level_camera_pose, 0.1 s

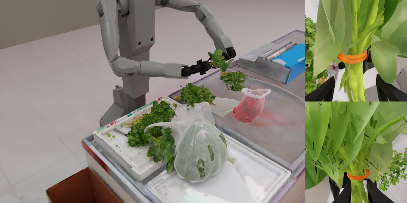R 411 845 1696, 90 -6 44, 30 82 -49, 22. L 409 856 1722, -80 7 -59, -39 -82 42, 55. Base. Camera 1082, 0 56 83, 100 0 0
R603711674590494544530582451022 L602714681420507441461418542055 B500500500

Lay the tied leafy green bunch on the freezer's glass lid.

R603711674590494544529582451019 L601714680420507441461418542055
